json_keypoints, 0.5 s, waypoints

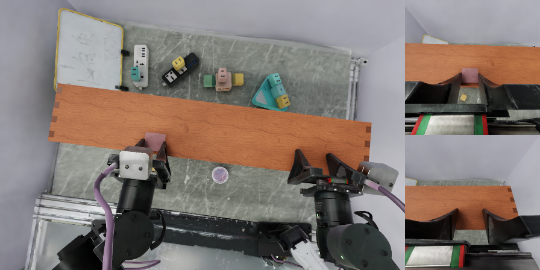R 292 -237 387, 94 -9 -34, -9 -100 0, 66. L 308 111 389, 93 -9 -34, -9 -100 1, 44. Camera 298 8 853, 7 -1 -100, 2 -100 1
{"right": {"points": [179.4, -226.2, 428.1, 295.7, -193.8, 387.1, 287.8, -279.4, 387.2]}, "left": {"points": [195.6, 121.1, 430.0, 305.0, 78.9, 389.0, 310.6, 142.5, 388.2]}}

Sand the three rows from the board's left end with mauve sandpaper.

{"right": {"points": [174.8, -228.1, 410.8, 285.8, -197.0, 356.3, 278.9, -283.0, 361.9]}, "left": {"points": [186.3, 67.3, 406.3, 288.9, 28.3, 352.0, 296.2, 76.5, 353.0]}}
